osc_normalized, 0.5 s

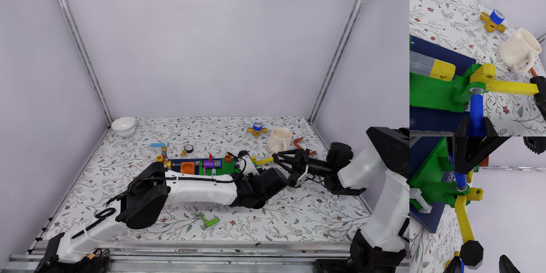R 344 -264 116, 46 88 -10, 1 11 99, 36. L 297 -164 88, 87 -22 -44, 3 -86 50, 12. Camera -173 6 660, 77 2 -64, 1 -100 -2

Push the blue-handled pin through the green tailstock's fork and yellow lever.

[-0.044, -0.109, 0.021, 0.007, -0.003, -0.007, 0.19, 0.000, 0.000, 0.000, 0.000, 0.000, 0.000, 1.00]
